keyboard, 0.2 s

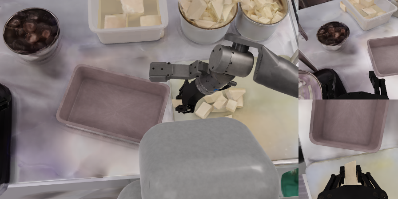R 82 920 391, -36 93 3, 7 0 100, 24. L -380 818 372, 27 57 77, 95 -1 -32, 72. Camera 1051, 0 92 40, 100 0 0

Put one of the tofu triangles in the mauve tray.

R> a17 f2 w1 e2 x1
